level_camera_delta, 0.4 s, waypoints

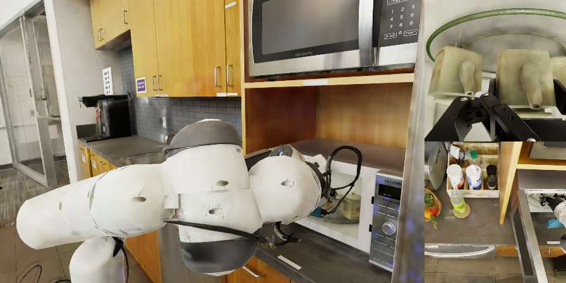R 365 381 883, 57 60 57, -71 0 71, 64. Camera 504, -1 19 98, 100 4 0

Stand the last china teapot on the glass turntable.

R500500500500499500461
